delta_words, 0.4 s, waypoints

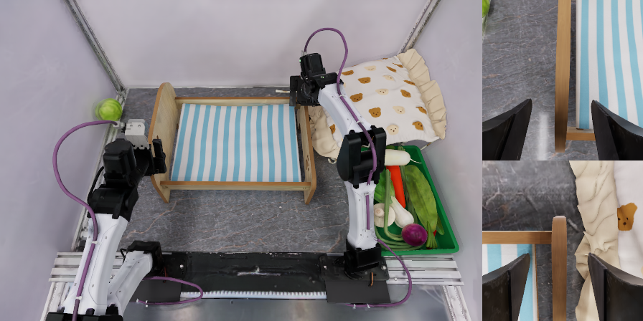R 206 822 712, 1 78 62, 100 -1 -1, 67. L -282 720 436, 2 45 89, 100 0 -2, 66. Camera 949, -2 87 50, 100 3 0

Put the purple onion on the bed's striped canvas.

R up 4 tipaway 0 open 1 L up 4 tipaway 1 open 1
